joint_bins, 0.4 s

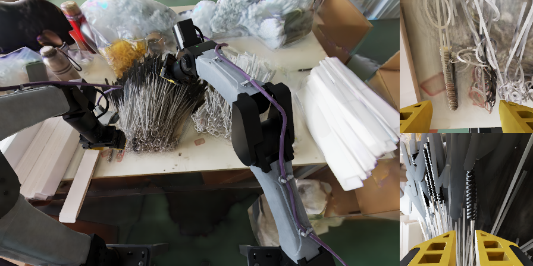R joints 26 146 135 -35 -22 41, 556 112 123, 41 62 -67, 5 -75 -66, 14. L joints 12 107 69 -53 0 11, 317 295 44, -1 0 -100, 1 -100 0, 57. Camera 62 -23 570, 50 4 -87, 1 -100 -4

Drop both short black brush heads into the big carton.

137 97 110 106 165 122 109 128 133 123 139 128 128 158
